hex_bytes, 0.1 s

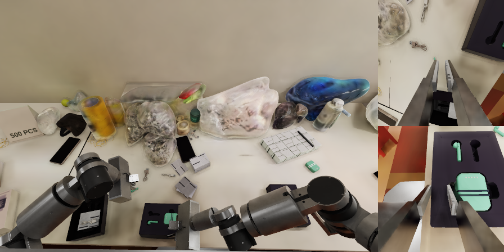R -87 777 167, -62 79 1, 3 1 100, 24. L -242 705 316, 15 97 20, 25 16 -95, 10. Base. Camera 829, -1 74 68, 100 2 0

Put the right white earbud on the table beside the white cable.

800800800800800800FFF800800800800800800DED800800800
